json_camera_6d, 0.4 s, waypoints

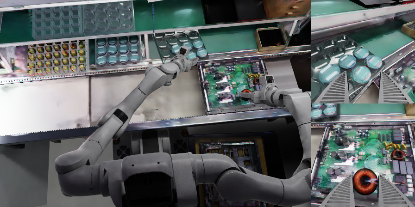R 483 -52 1243, -13 -10 99, 98 -13 12, 57. L 192 -264 1320, 43 -40 81, 87 44 -24, 75. Camera 1252, -2 -32 -95
{"right": {"position": [0.483, -0.052, 1.243], "rotation": [-0.117, -0.986, -0.120, 0.985, -0.131, 0.115], "gripper": 0.057}, "left": {"position": [0.192, -0.264, 1.320], "rotation": [0.260, -0.806, -0.533, 0.866, 0.438, -0.240], "gripper": 0.075}}

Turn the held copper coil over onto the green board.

{"right": {"position": [0.491, -0.048, 1.251], "rotation": [-0.156, -0.981, -0.115, 0.984, -0.164, 0.065], "gripper": 0.051}, "left": {"position": [0.193, -0.269, 1.327], "rotation": [0.293, -0.798, -0.526, 0.874, 0.447, -0.191], "gripper": 0.077}}
